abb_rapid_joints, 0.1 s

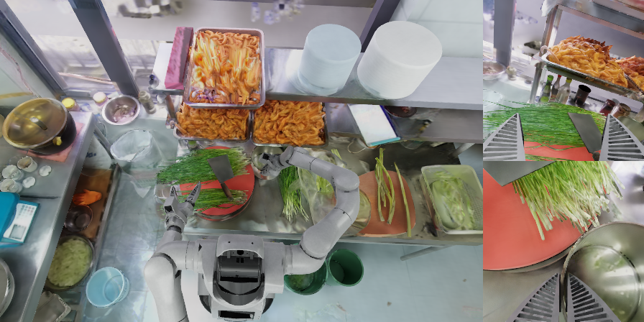R joints 10 -45 -111 -87 50 -31 27, 557 -117 137, 17 35 -92, 96 -28 7, 8. L joints 141 -16 -10 -167 -17 32 -12, 355 251 371, 93 -3 -38, 9 -95 30, 119. Camera -145 6 1602, 46 0 -89, 4 -100 2
T_ROB_R: MoveAbsJ [9.5,-44.6,-111.0,-86.9,50.0,-30.9,26.8], vmax, fine, tool0;
T_ROB_R: g_MoveTo 7.7;
T_ROB_L: MoveAbsJ [140.8,-16.3,-10.4,-167.1,-17.0,31.9,-11.9], vmax, fine, tool0;
T_ROB_L: g_MoveTo 118.8;

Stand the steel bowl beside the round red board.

T_ROB_R: MoveAbsJ [9.6,-44.6,-111.3,-87.0,49.9,-31.0,26.9], vmax, fine, tool0;
T_ROB_R: g_MoveTo 0.0;
